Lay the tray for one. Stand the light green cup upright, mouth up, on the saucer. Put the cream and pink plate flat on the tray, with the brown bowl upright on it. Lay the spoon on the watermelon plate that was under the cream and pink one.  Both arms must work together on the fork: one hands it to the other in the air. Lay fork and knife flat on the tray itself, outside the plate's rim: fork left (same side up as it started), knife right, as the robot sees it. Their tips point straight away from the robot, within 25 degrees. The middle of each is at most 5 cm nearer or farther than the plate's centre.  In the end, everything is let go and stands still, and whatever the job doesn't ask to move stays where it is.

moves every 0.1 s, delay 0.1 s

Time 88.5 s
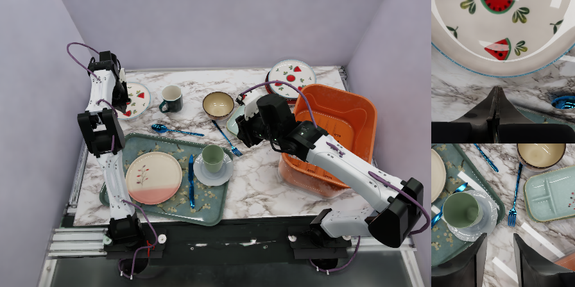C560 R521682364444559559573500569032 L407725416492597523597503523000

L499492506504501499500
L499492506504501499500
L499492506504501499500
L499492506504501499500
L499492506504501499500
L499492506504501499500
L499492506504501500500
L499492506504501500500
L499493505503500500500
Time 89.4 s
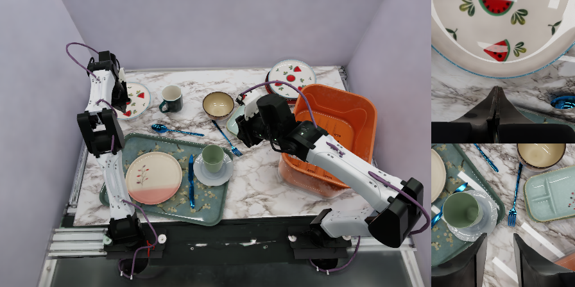C560 R521682364444559559573500569032 L407725416493597524598502522000

L500493504
L500493503
L500494502
L500495501
L500495501
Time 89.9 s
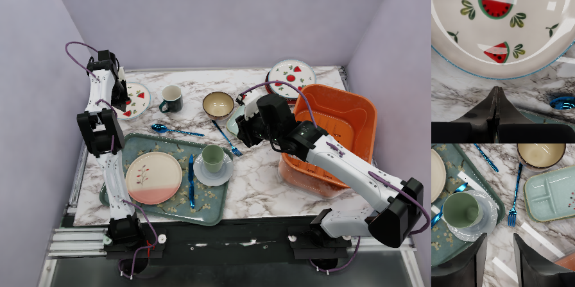C560 R521682364444559559573500569032 L407724417493596526598501522000

L502496499501498500514
L505496496500497500505
L512496488499491499506
L521496479498485498500
L534492468497476498507
L543484466499469500507
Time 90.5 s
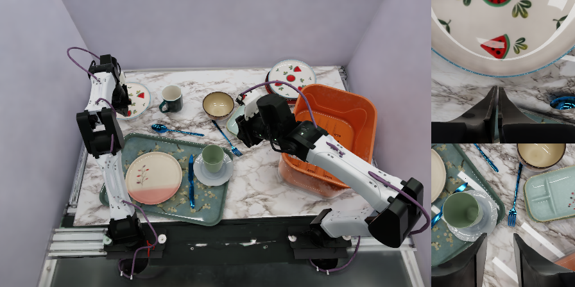C560 R521682364444559559573500569032 L409728412494598520596500528003

L558480465500461502512
L565483463500455503508
L571488465501451505512
L573493467501448506507
L574495475503448509509
